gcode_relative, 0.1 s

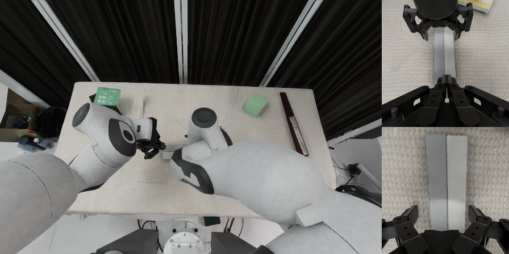R 457 -40 27, -1 0 -100, -100 -2 1, 78. L 438 102 120, 2 -50 -87, -100 -3 -1, 1. Camera 234 -2 863, 36 0 -93, 4 -100 2

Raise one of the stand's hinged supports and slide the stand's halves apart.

T1 G91 G1 X2.6 Y-23.0 Z1.7 A2.0 B2.7 C-0.2 S78.2
T2 G91 G1 X-2.3 Y-20.3 Z-7.5 A0.0 B0.0 C0.0 S0.0
